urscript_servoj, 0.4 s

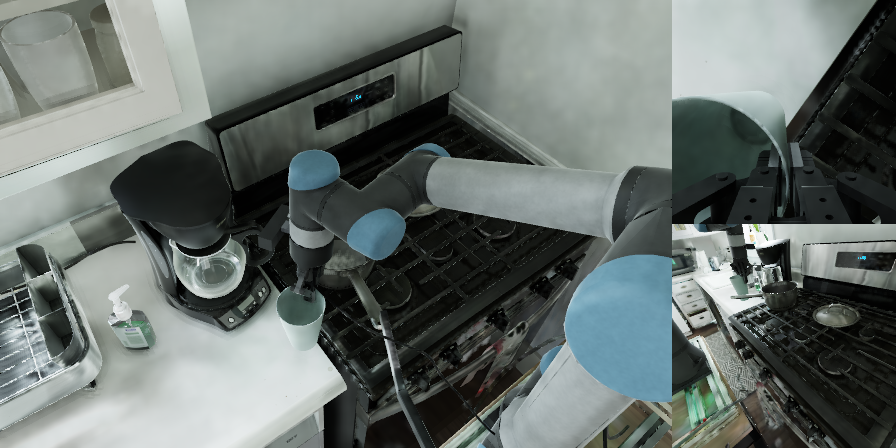R joints -169 -90 117 -114 -84 -22, 403 241 180, -6 10 -99, 54 -83 -12, 4. Camera -59 516 991, 53 -38 -75, -58 -81 0
servoj([-2.9515, -1.5675, 2.0340, -1.9958, -1.4594, -0.3880])
rq_move(243)

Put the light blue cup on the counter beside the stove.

servoj([-2.8522, -1.4730, 2.0713, -2.1270, -1.4603, -0.4072])
rq_move(255)
